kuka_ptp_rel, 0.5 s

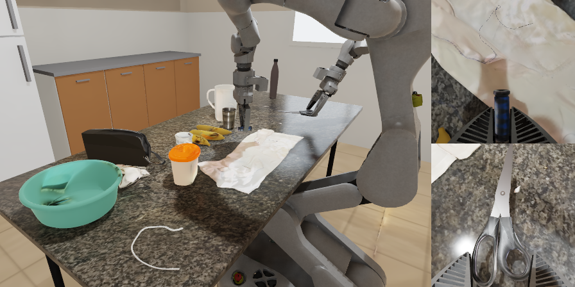R joints -140 -55 63 -124 23 -43 56, 309 -475 80, 37 22 -90, 64 -77 7, 71. L joints -38 17 121 -102 -36 31 -53, 445 -24 94, -1 -7 -100, -78 63 -4, 18. Camera -111 962 505, 53 -75 -40, -81 -58 0

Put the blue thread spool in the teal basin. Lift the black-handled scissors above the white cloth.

R: PTP_REL {A1 3.97, A2 0.07, A3 -0.38, A4 -16.57, A5 6.10, A6 -16.32, A7 -12.33}
R: GRIP(60.2)
L: PTP_REL {A1 -7.35, A2 19.64, A3 5.17, A4 -11.88, A5 1.52, A6 6.77, A7 1.43}
L: GRIP(5.3)
